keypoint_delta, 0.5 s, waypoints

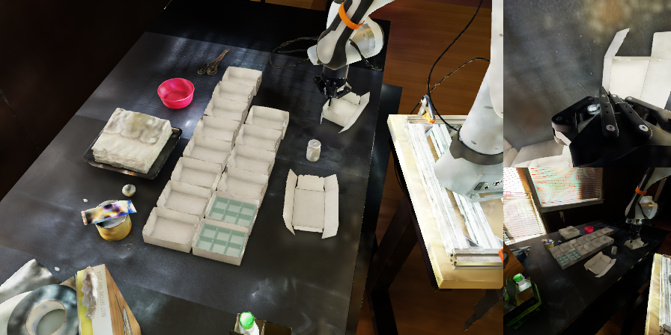R 257 889 1050, 1 100 -2, 84 -2 -54, 2. Camera 916, 0 76 65, 100 0 0

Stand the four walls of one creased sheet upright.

R506488494468500521527500485
